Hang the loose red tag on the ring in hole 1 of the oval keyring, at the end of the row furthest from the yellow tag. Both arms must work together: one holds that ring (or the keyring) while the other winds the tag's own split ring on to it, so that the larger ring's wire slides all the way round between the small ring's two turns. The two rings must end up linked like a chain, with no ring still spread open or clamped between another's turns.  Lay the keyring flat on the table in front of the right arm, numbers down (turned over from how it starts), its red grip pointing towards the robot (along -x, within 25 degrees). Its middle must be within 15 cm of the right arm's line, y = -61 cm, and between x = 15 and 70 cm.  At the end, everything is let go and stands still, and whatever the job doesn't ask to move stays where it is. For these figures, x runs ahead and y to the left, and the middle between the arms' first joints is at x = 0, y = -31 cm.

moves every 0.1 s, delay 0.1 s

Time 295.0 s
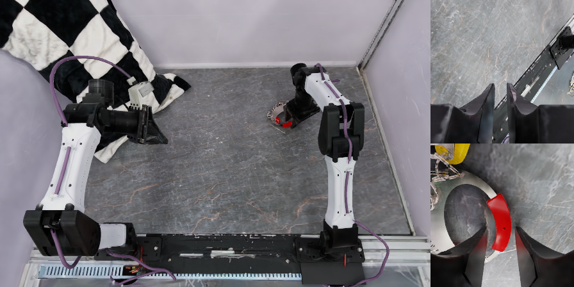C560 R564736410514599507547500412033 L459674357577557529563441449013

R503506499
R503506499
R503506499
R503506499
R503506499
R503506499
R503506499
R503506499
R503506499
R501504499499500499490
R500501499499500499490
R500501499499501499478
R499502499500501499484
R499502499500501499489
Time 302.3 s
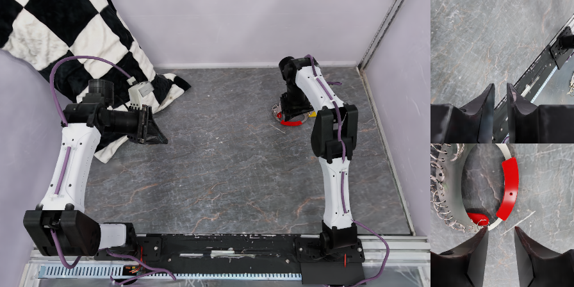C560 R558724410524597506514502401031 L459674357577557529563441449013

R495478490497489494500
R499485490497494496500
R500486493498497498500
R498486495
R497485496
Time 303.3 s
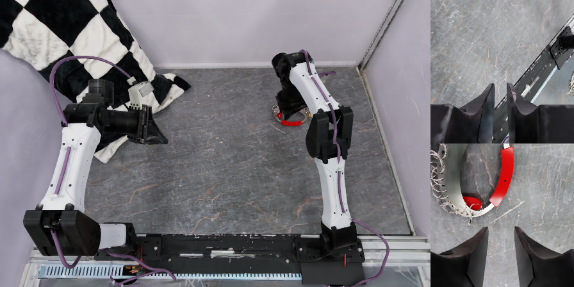C560 R556719408530595505526497403031 L459674357577557529563441449013

R500495502
R500495502
R500495502
R500496502
R500496502
R500496502
R500496502
R500496502
R500496502
R500496502
R500497502
R500499501
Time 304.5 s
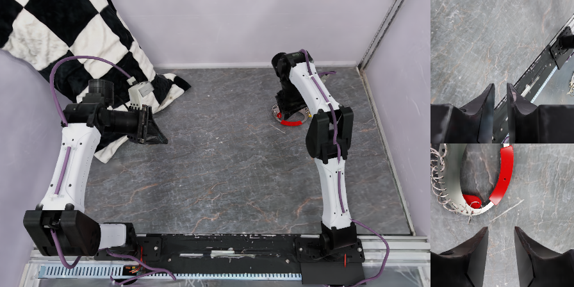C560 R556718408530595505526497403031 L459674357577557529563441449013

hold
hold
hold
R500502499
R500502499
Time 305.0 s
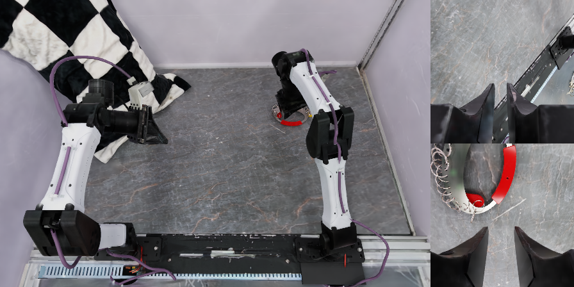C560 R555718408529595507526499403031 L459674357577557529563441449013

R500502499
R501502499
R500502499
R505506508501492498493
R509509518503485497493
R514512526504479494487
R516515531505475493491
R520519534505474490487
R521523535504474489492
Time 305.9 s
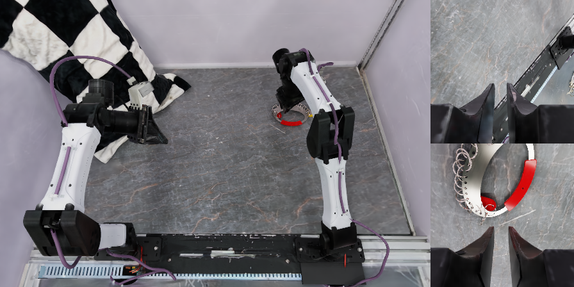C560 R557718414529594517544503410016 L459674357577557529563441449013

R520526535504474487491
R518529534503474486500
R516536527501480488493
R514539523499485490500
R511540516498491493500
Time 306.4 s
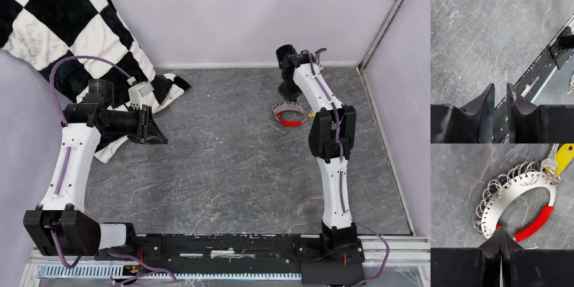C560 R562720424532589534567504426000 L459674357577557529563441449013

R509540511498495495500
R507535506498498497500
R506532504498499498500
R505529505
R505527505
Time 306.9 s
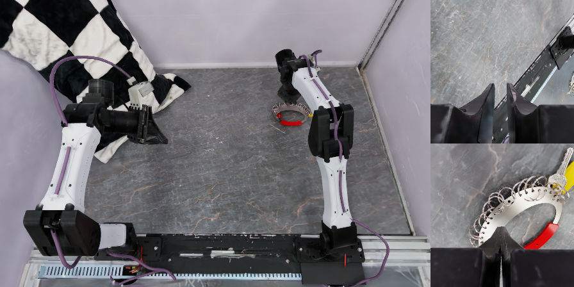C560 R563726427533588535572501430000 L459674357577557529563441449013

R505527504
R505529503
R506532502497500498500
R506533501497500498500
R506530502497500498500
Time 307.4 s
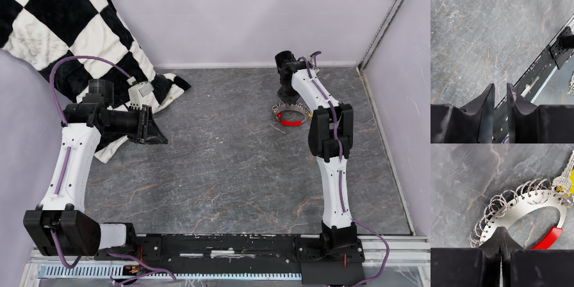C560 R563728427533587536572502430000 L459674357577557529563441449013

R506528502497500498500
R506525502497501498500
R506525502497501498500
R506525501497501498500
R505522501
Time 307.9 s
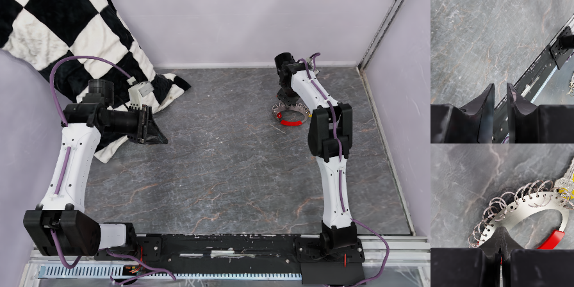C560 R563730428533587536572501430000 L459674357577557529563441449013

R503517500
R503517498497500499500
R503516497497500500500
R502516497496500500500
R502516496496500500500
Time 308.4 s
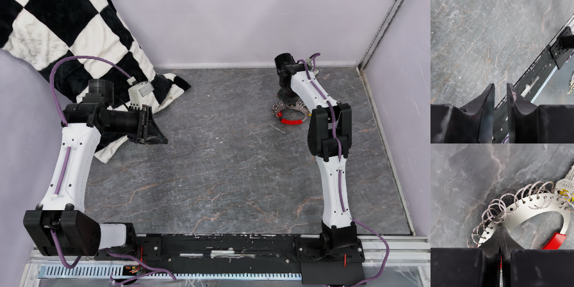C560 R564731429534586537571502430000 L459674357577557529563441449013

R501516495496500500500
R501516494496500500500
R501516493495500500500
R501516493495500500500
R501516493495500500500
R501516493495500500500
R500505494495500500500
R500494495495500500500
R497486490495499500514
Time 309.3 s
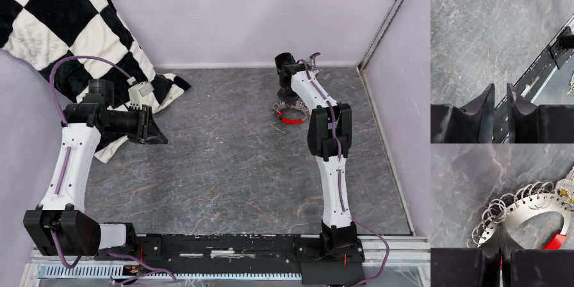C560 R564731430535586538571502430000 L459674357577557529563441449012

R494478484496499500506
R487473472498497499515
R479468463500496499507
R481468465501496499509
R473464467504495500515
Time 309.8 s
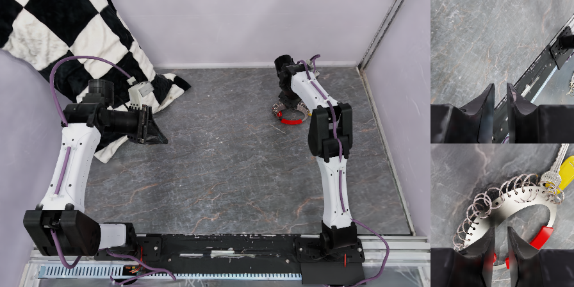C560 R564731423537587532572495431015 L459674357577557529563441449012

R472458476509496500514
R475455477511497500510
R480453489513499501500
R482454494514499502514
R485459495513500502514
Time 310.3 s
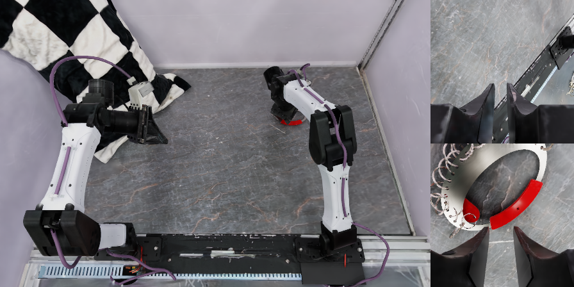C560 R557729411537587532576491436031 L459674357577557529563441449012

R486463491511500501510
R485463493511500501500
R485463495511499502500
R487463496511500502500
R488463496511500502500
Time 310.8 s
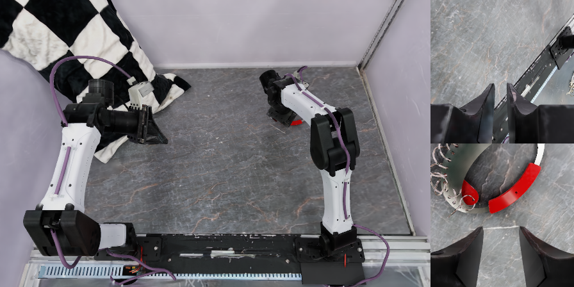C560 R555727406538586534577491437043 L459674357577557529563441449012

R488463497511500502500
R487464496510500502500
R489466498510500502500
R491467500509500502500
R493468501509500502500
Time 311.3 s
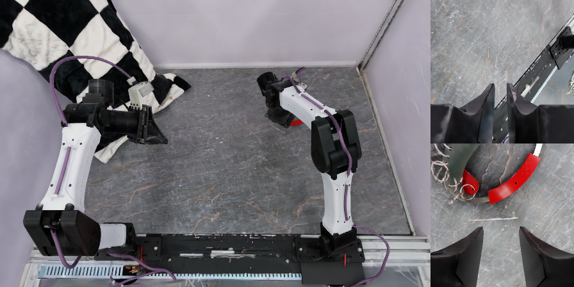C560 R553726404538585536577492437043 L459674357577557529563441449012

R493468502509500503500
R493468502509500503500
R493468502509500503500
R493469502508500503500
R494476502507500502500
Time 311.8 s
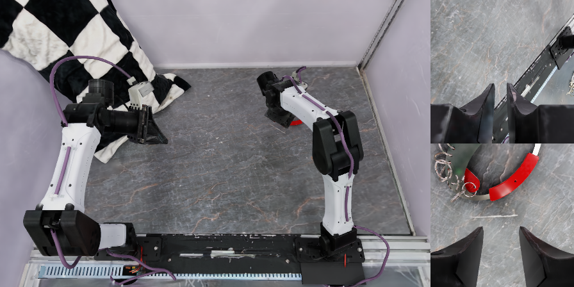C560 R552722404537584539577495437043 L459674357577557529563441449012

R498487501504501501500
R500497501
R501503500
R501504500
R501504500
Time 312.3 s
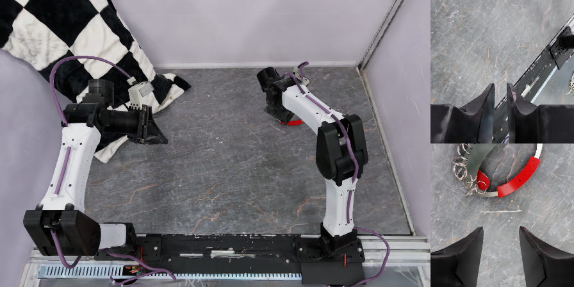C560 R551717405536582543577500436043 L459674357577557529563441449012

R501504500
R501504500
R501504500
R501504500
R501504500
R501504500
R501503500
R500503500
R500503500
R500503500
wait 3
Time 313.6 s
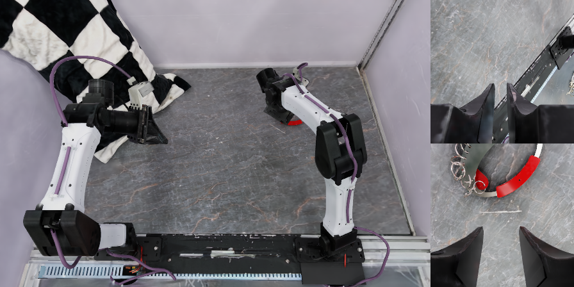C560 R551718405537583543577499436043 L459674357577557529563441449012

hold
hold
hold
hold
hold
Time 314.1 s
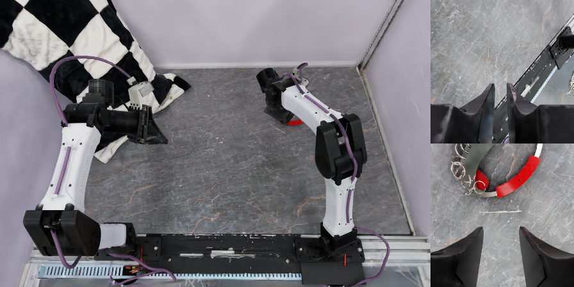C560 R551718405537583543577499436043 L459674357577557529563441449012

done
